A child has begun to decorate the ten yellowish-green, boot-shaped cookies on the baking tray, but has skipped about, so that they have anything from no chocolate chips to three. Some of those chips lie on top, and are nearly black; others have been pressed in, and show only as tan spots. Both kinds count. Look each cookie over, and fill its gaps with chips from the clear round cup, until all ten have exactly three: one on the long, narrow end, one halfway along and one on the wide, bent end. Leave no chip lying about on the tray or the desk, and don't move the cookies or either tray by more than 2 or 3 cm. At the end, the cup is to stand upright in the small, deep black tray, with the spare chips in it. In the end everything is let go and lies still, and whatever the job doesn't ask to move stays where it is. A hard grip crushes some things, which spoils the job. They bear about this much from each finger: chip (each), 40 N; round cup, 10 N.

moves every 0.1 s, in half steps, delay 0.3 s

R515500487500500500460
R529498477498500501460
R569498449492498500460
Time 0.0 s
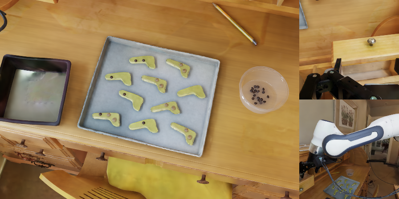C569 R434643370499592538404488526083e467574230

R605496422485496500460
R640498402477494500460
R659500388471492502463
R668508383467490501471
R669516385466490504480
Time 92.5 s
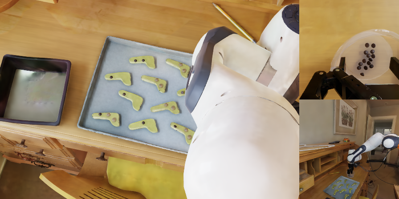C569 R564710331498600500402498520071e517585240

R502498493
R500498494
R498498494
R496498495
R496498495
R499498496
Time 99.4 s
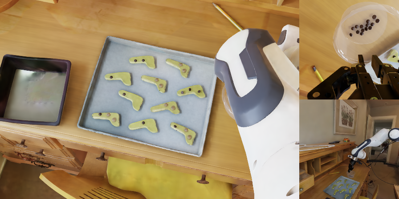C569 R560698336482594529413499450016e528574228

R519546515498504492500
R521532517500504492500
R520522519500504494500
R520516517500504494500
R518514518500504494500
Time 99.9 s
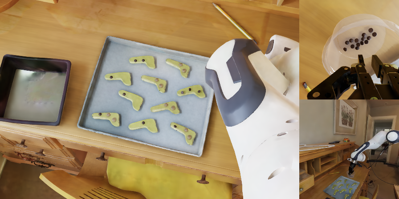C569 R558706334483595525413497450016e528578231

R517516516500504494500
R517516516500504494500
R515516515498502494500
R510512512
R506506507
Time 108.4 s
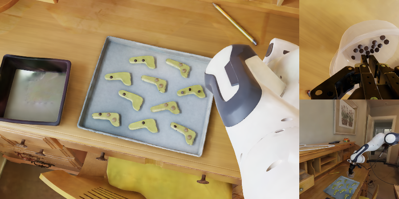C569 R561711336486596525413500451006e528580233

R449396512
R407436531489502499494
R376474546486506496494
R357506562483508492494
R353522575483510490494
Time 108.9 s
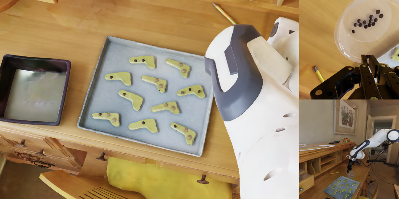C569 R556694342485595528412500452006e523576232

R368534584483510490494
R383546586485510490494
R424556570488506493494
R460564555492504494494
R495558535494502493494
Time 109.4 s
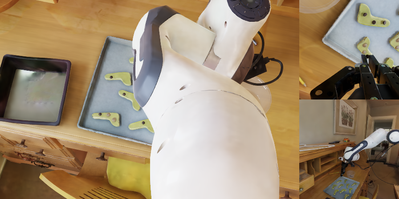C569 R524697354488597521410499457006e511579238

R518550520494502493494
R525528514496502495494
R522512510496502495494
R517500510
R515496508
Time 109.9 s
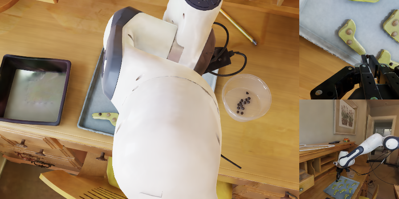C569 R517707360490598519409498459006e506588244

R514496506
R516498504
R513500502
R509502502
R504502501
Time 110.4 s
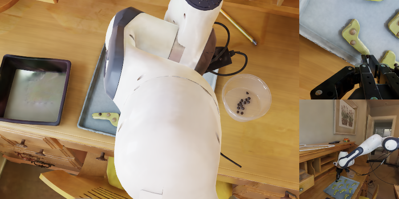C569 R519707361491598519409499459006e506590245

hold
hold
hold
hold
hold
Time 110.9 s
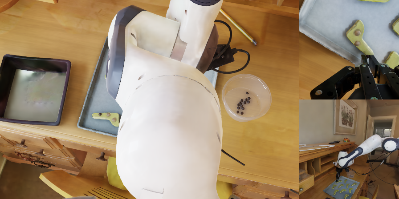C569 R519707361492598518409500459006e506591245

R498504499
R498508501
R500510500
R500512500
R501510502
R501506502
R501502504502500499514
R501500504502500499510
R501486504502500499510
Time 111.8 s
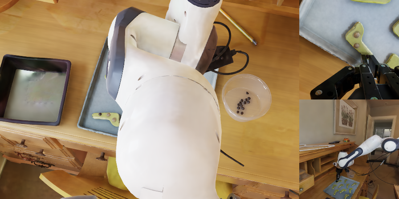C569 R519709361492598517409499459006e506591246

R501472502
R518454491
R537438475502500501500
R572430448505504503500
R602428421506504507500
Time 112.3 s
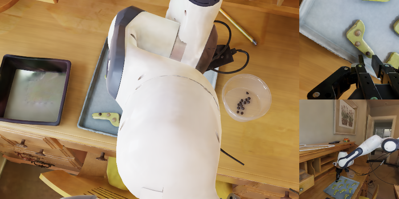C569 R520707362492598518409500459016e507590245

R623436398509504508500
R630442388511504509500
R623450386513504509500
R613456386515504508500
R588468400512502507500
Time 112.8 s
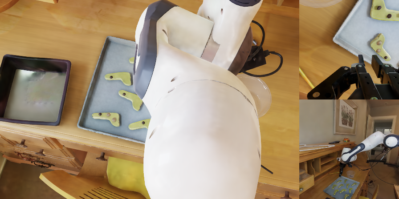C569 R541697354493598521407501464016e513582239

R571480413510500505500
R534498438507496504500
R506512463507496504500
R486512479507496504500
R480506487507496504500
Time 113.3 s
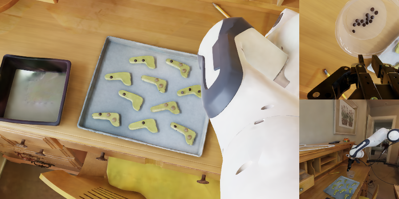C569 R563693339492597525405500468016e522574231

R483500492507496502500
R488496493507496502500
R490494493507496502500
R490494493507496502500
R491494490505496503500
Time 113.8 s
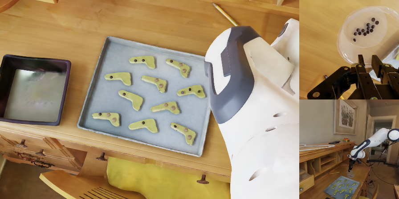C569 R563695337491596525405500468016e523573230

R495494489
R496492493
R498492494
R498496499
hold
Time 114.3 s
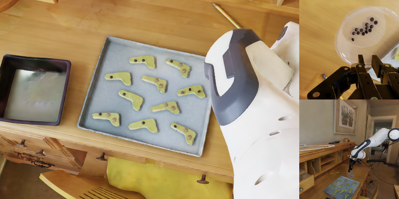C569 R562695336489596527406499466016e524573229

hold
R501504502
R503504503
R503502503
R503502503
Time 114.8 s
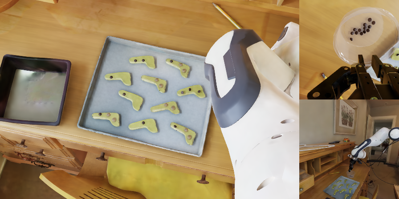C569 R561695335489596527406499465016e524573229

R503502503
R503502503
R503502503
R503502503
R503502503
R503502503
R503502503
R503502503
R503514503
R503526503
R503550503
R505566503
R504568505
R502562508
R501544510
R499528513
R498514513
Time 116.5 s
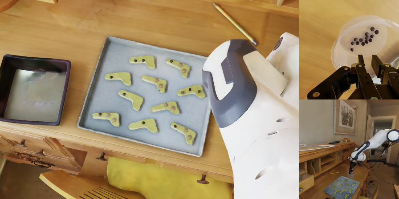C569 R562706334490596526406499466016e525576232

R497504511
R496500509
R496498509
R496498507
R496498507
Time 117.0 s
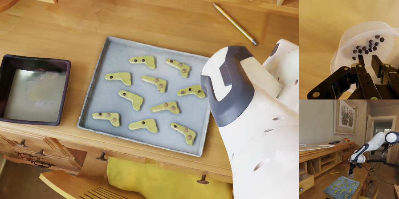C569 R562709335490596526406499466016e526579233

R495500505
R499500504
hold
hold
hold
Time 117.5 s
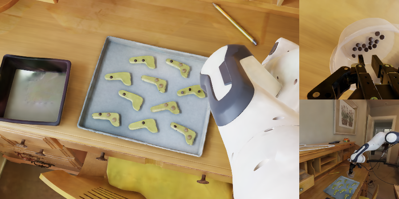C569 R562708336489596527406499466016e526579233

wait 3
R498502499
R498506501
R500508500
R500510500
R500508500
R500508500
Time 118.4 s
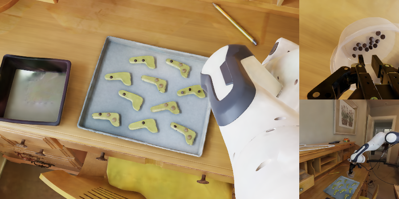C569 R562709336489596527406499466016e527580233

R501506498
R503502495
R504500493
R504500491
R503500489
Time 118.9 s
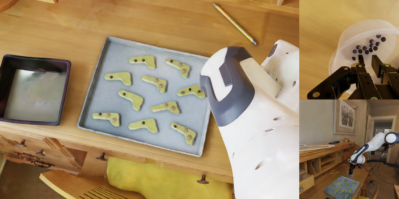C569 R562710336489596527406499466016e527580234

R502500487
R501500487
R499500488
R497502488
R495506489
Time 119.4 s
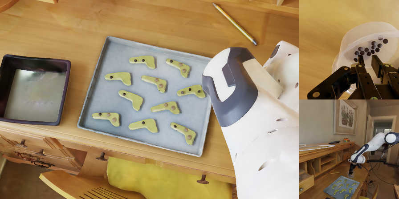C569 R563710335489596528406499466016e527580233

R495504489
R497502490
R498502492
R498502492
R498502492
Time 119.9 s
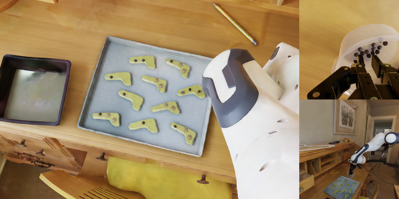C569 R563711335489595528406499466016e527580233

R498500492
R498500492
R498500492
R498500492
R498500492
R498500492
R498500494
R499500496
hold
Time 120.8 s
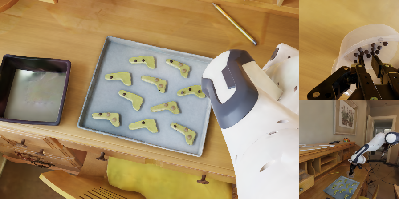C569 R563711334489595528406500466016e527580233

hold
R500496500
R500490500
R500490500
R500490500
R501490502
R501490502
R501490504
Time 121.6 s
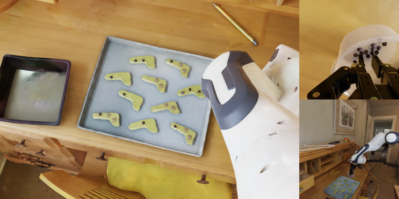C569 R563711333489596527406499466016e527580233

R501490504
R501490504
R501490504
R501492504
R501496502
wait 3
